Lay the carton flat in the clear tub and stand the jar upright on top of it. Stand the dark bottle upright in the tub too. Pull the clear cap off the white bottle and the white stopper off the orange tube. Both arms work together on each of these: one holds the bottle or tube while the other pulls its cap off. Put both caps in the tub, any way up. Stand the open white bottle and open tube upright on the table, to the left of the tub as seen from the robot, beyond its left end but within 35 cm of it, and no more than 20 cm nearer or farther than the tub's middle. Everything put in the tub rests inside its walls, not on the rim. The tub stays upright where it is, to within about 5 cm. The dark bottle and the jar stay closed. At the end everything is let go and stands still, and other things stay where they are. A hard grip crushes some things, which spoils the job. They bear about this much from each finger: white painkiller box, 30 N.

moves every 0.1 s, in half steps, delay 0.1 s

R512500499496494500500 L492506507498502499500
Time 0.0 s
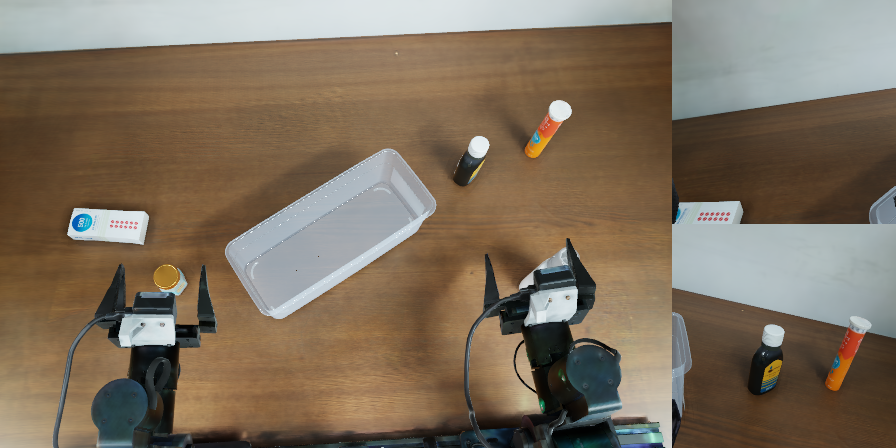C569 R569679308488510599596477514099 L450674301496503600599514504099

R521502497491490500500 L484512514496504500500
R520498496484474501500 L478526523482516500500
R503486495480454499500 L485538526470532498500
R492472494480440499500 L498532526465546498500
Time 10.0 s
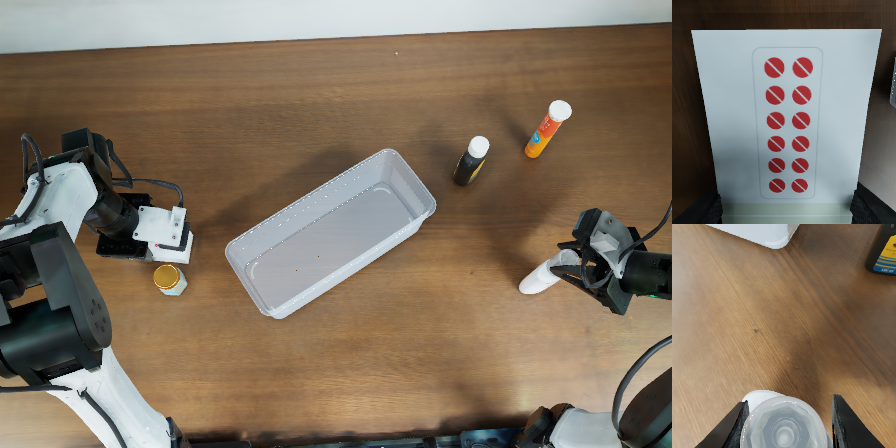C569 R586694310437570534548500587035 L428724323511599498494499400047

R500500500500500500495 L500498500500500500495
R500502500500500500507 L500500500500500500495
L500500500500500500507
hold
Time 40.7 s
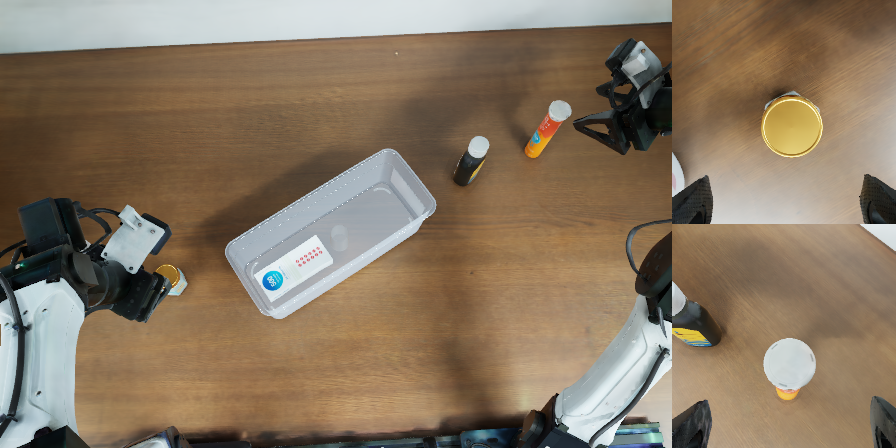C569 R600681365443570543559499581070 L436703304515595529589500454067

R506494501
R507494499
R507494499
R505496498
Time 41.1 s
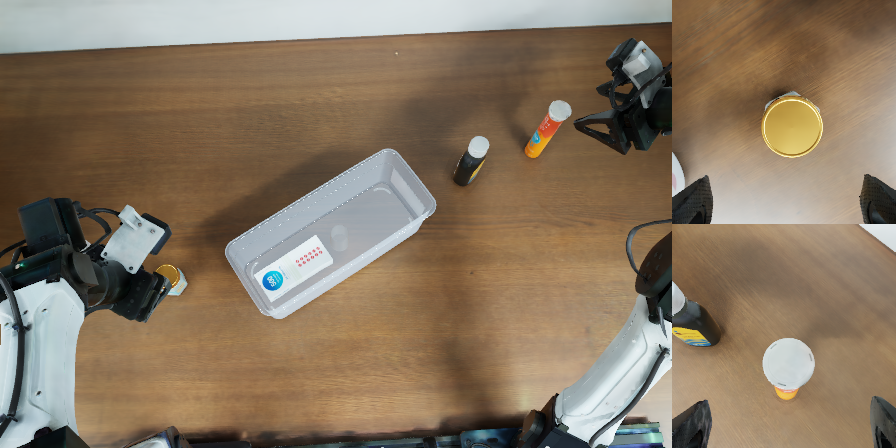C569 R601681365443570543559499581070 L436703304515595529589500454067

R503496499
hold
hold
R494506504 L505510504
R488516507498502499500 L508520511
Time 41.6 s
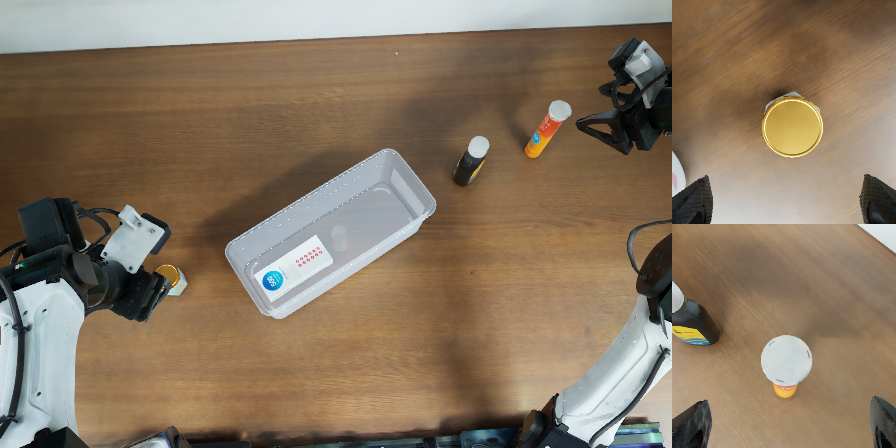C569 R601681365443570543559499580070 L436702304514594530589501454067

R479526512 L512534512499502497500
R473538509493504501500 L513550504495500496500
R465544507489502504500 L514560494490500493500
R462542504489502504500 L518564482486500493500
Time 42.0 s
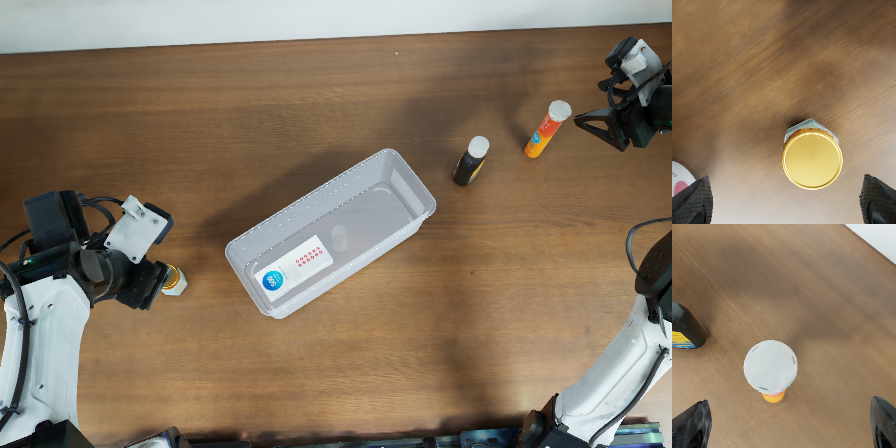C569 R600683368444570545560497580070 L436704310513593536588506453067

R469538505492502503500 L518560482486498493500
R472540502489502504500 L518556482486498493500
R475534501490502502500 L515554478486498493500
R475534501490500502500 L513552478487498494500
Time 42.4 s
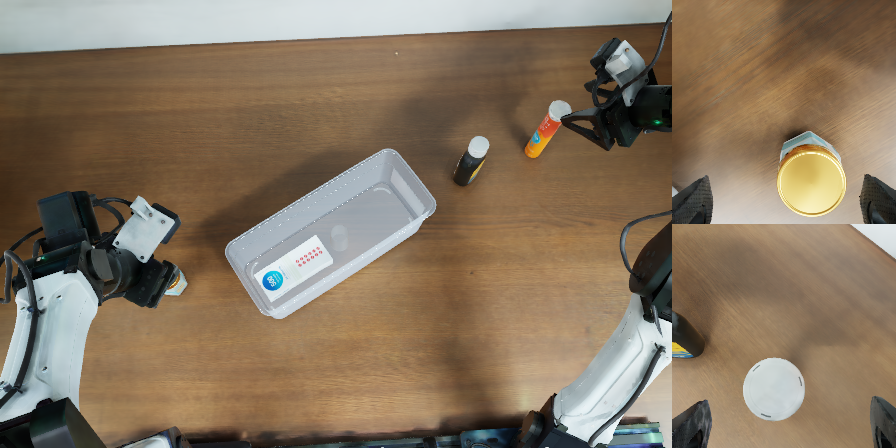C569 R598685370444569546560496580070 L437708311514593535588505453067

R477536497489500504500 L513550478487498494500
R477538497489502504500 L513548478487498496500
R479538498492502503500 L514548476487498496500
R477538497490502502500 L512548475487498496500
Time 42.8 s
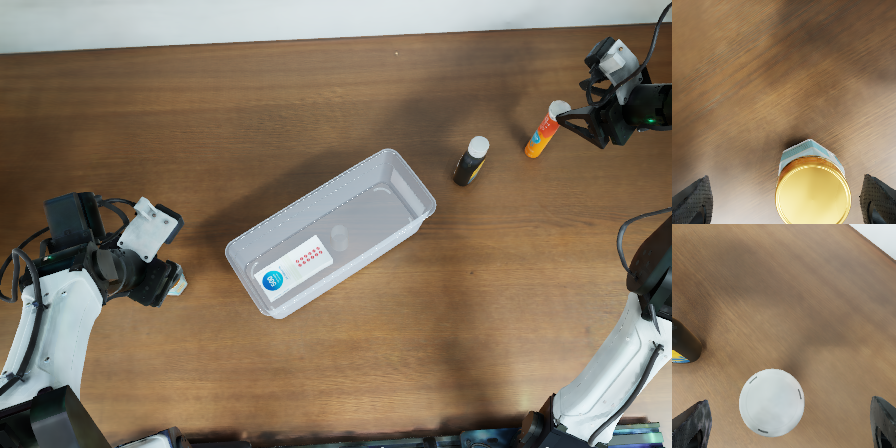C569 R596687371444569546561496580070 L438710312514592536588505453067

R477534497490500502500 L511548474487498496500
R477532497490500502500 L510548476487498496500
R481532497492500503488 L511544474487498496484
R484530497492500503488 L511540472485498495484
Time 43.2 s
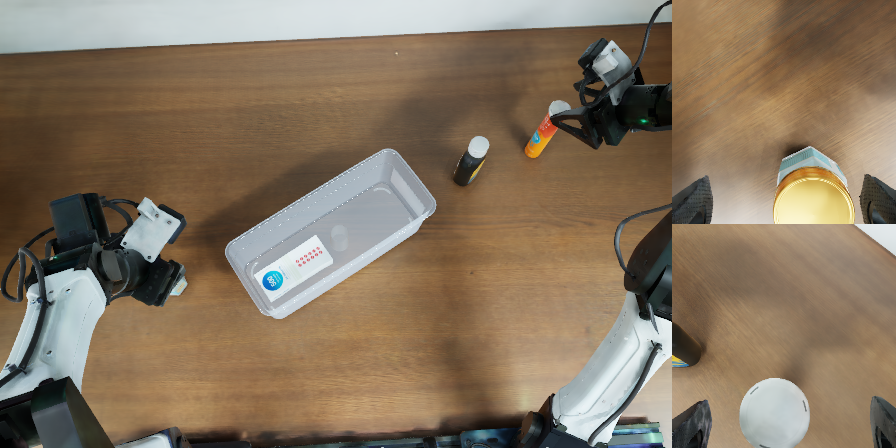C569 R595688372444569545560497580064 L438712313514592536588505453059

R486530493490502502494 L510538471487500496492
R484528492490502502500 L509538473487500496500
R484528492490500502500 L509536473487500496500
R484526492492500503500 L509536473487500496500
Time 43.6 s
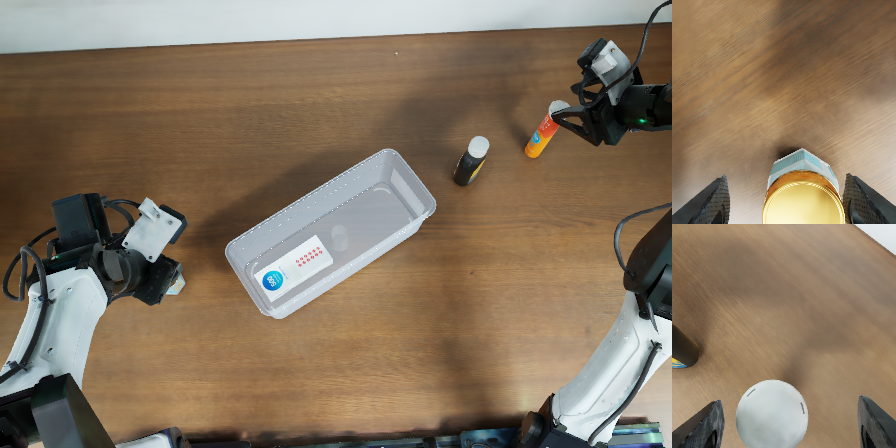C569 R595689372444570545561498579059 L439713312515593534588503453052

R487520494493500501484 L506526478490500497460
R493514496496500500484 L503514486494500499460
R498506499497500501492 L502508492497500501462
R500504500 L501508494497500501462
